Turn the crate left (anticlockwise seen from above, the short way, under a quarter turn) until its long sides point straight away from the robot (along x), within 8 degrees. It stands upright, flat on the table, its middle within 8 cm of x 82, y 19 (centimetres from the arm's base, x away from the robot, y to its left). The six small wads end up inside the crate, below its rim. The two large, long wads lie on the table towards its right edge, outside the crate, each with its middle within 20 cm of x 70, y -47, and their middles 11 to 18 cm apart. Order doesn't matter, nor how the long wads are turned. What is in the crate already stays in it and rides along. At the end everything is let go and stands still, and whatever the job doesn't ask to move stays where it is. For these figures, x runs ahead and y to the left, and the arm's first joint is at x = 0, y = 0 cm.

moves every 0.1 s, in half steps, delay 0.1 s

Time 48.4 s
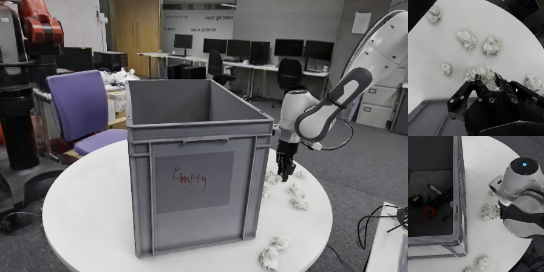C521 R582633486502600506514505401042e649492426

R542468565492526499490
R533474550492522499490
R533478554492522501490
R530484557492522501490
R533486568492524501490
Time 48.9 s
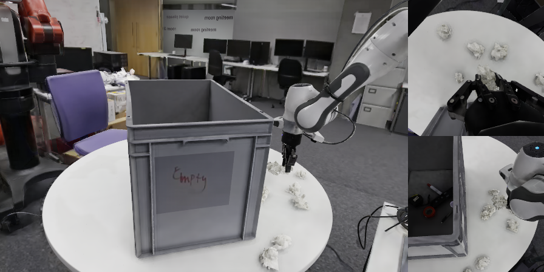C521 R588629498502600505500505400042e651492428

R525490553492520501490
R527492555492520501490
R526494559492522501490
R531494570492524501490
R523496555492520503490
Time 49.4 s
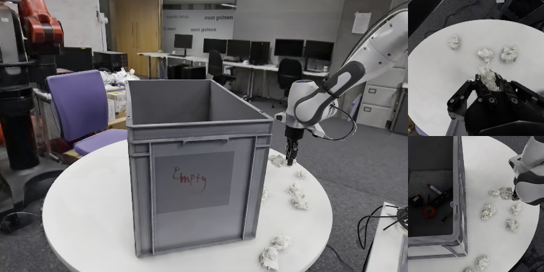C521 R595628512502600505487506401042e652494433

R524500557490520503490
R524502561490522503490
R529502571490524503490
R520500556492520503490
R520504558492520503490
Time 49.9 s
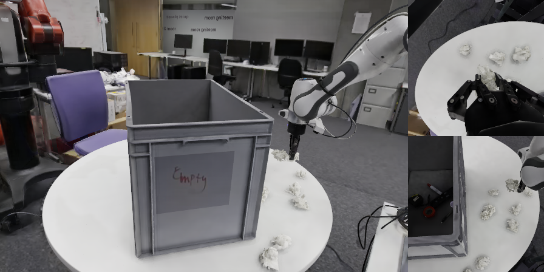C521 R601628524503600505476505403041e652497439

R520508560492522503490
R525510569491526505490
R519508554491520505490
R520514558491522505490
R520518562491524505490
